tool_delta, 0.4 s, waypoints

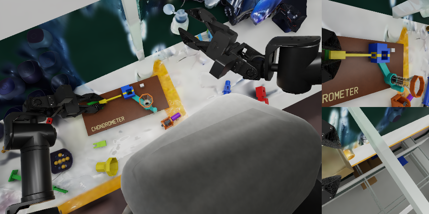R 70 575 384, -73 17 66, 27 -82 51, 52. L -239 839 191, 67 70 24, 34 0 -94, 16. Camera 873, 0 98 20, 100 0 0

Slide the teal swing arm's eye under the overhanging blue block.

R444551448487495495501 L500500500500500500484
